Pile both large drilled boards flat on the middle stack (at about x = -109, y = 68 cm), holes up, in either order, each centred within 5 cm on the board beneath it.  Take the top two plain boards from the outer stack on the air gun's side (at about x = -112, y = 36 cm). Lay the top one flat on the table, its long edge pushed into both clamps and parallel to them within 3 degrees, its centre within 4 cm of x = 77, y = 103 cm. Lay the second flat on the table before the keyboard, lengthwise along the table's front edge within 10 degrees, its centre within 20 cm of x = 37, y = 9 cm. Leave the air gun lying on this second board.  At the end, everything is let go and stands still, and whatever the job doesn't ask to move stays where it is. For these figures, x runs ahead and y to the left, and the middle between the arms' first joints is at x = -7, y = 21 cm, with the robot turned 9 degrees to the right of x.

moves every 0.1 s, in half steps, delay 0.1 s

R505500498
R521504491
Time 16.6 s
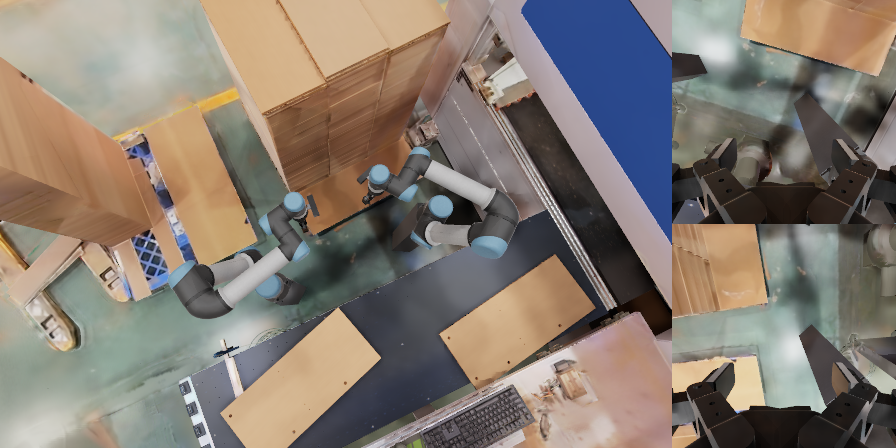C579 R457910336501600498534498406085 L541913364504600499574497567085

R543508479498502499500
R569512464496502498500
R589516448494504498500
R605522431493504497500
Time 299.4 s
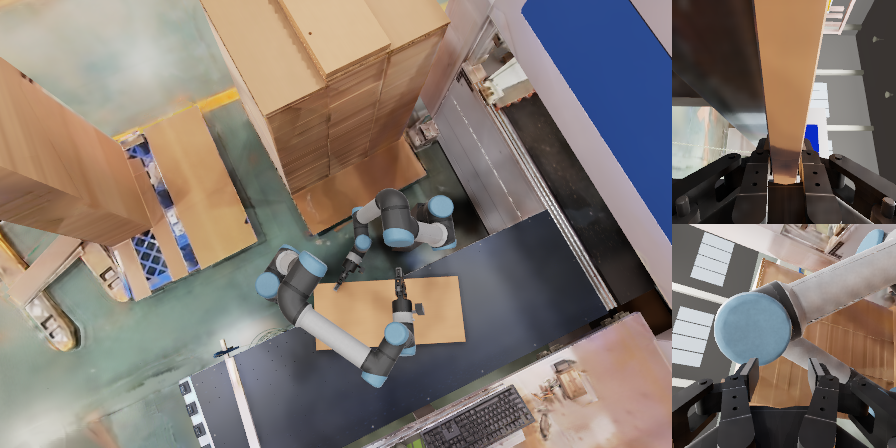C579 R559861277505523597532592477045 L494978259447500415500400500018

R490340637518536468500
R479348621518536468500
R471360605516534472500
R466376586517530475500
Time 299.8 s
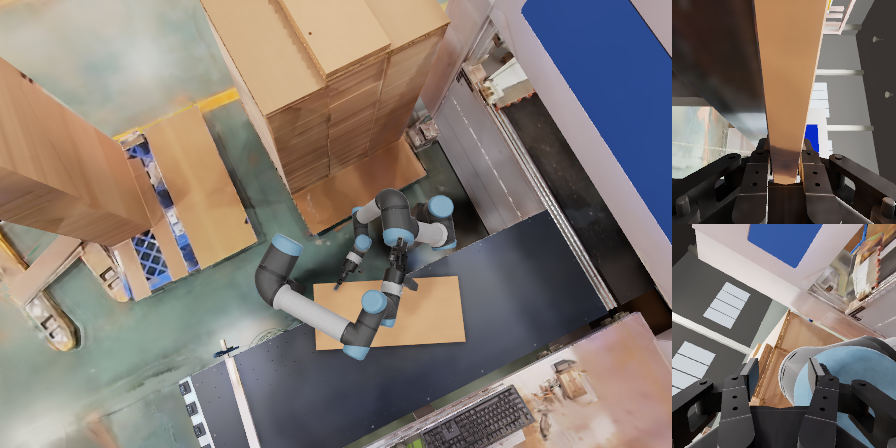C579 R557832301531508595545587478045 L494978259447500415500400500018

R463396567516526478500
R466416551512522481500
R473438534510516487500
R483464519505510493500
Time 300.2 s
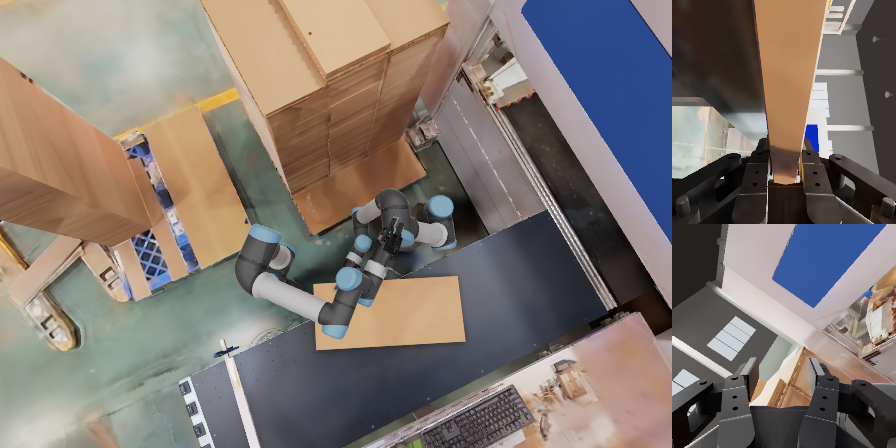C579 R551815313545496589552583478045 L494978259447500415500400500018

R492486508
hold
hold
R503502497
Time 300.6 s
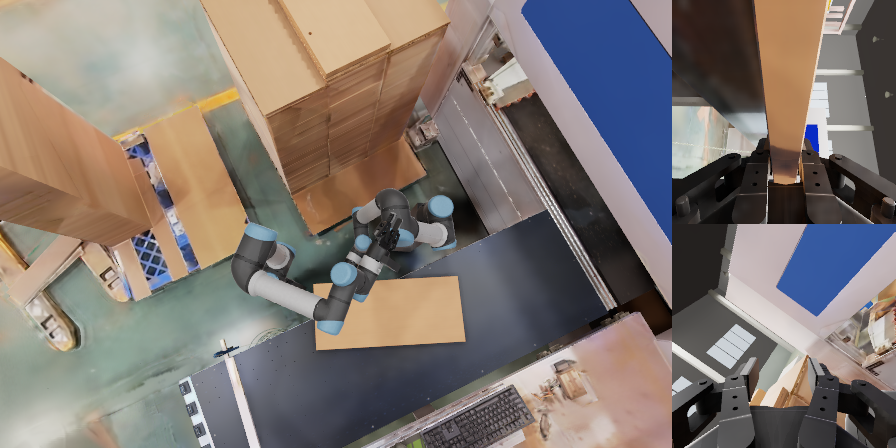C579 R549810315549492587553582477045 L494978259447500415500400500018

R503502497
hold
hold
R502502505
R500504526504498502500
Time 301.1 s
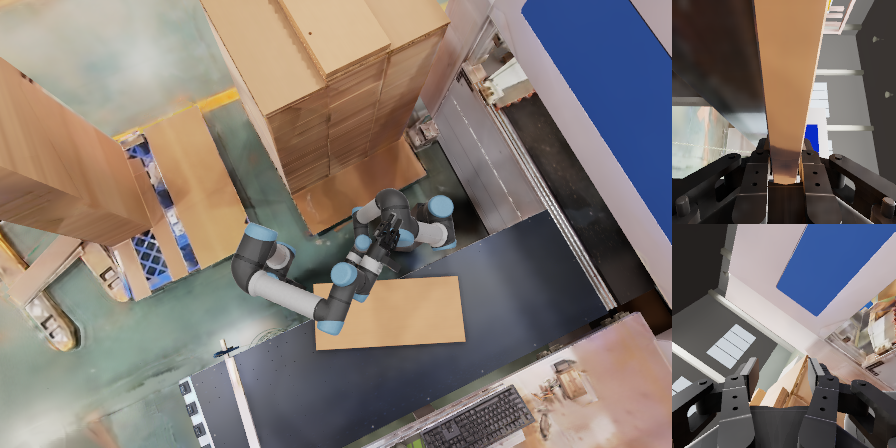C579 R549810315549492587553582477045 L494978259447500415500400500018

R499510554507494503500
R497518585510490506500
R489524615514488508500
R480532641514486512500
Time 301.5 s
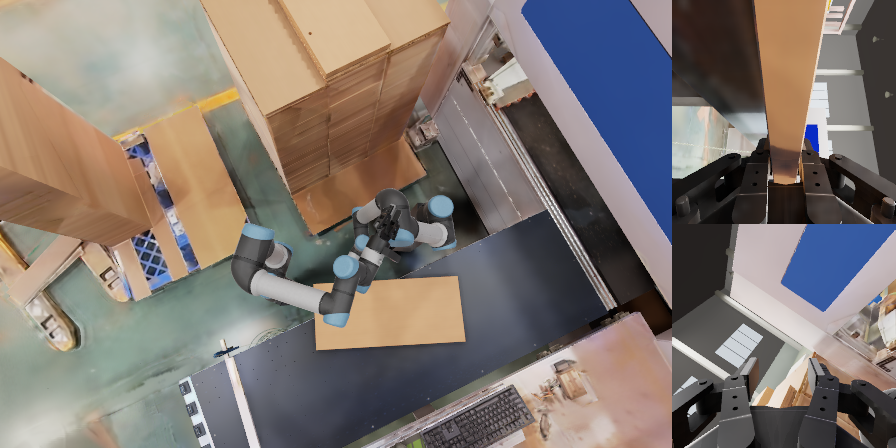C579 R549812323546490588552583482045 L494978259447500415500400500018

R468540664517482516500
R452548682516480518500
R431560695516480520500
R410568705512480522500
